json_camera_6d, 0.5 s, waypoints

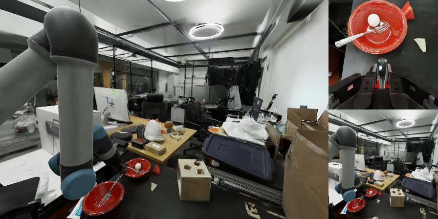R -221 318 633, 19 80 56, 89 10 -44, 15. Camera 556, 2 -98 -19
{"arm": {"position": [-0.221, 0.318, 0.633], "rotation": [0.415, -0.585, 0.697, 0.891, 0.105, -0.443], "gripper": 0.015}}

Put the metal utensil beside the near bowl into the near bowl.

{"arm": {"position": [-0.223, 0.323, 0.636], "rotation": [0.407, -0.587, 0.700, 0.896, 0.105, -0.432], "gripper": 0.000}}
